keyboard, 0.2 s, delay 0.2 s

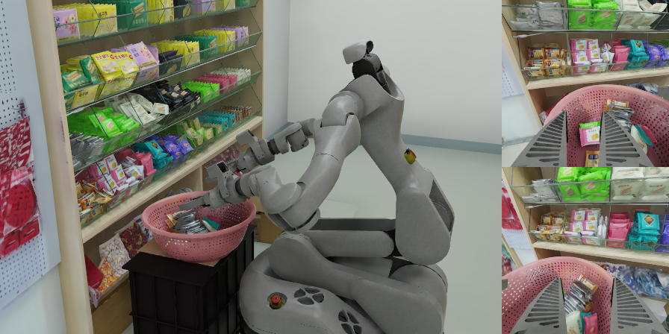R -141 743 1948, -88 46 9, 12 4 99, 88. L -201 764 1743, -72 46 52, 58 0 81, 59. Base. Camera 858, 0 34 94, 100 0 0

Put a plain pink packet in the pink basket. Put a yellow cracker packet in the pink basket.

R> d4 r6 w3 L> d3 r1 s6 l1
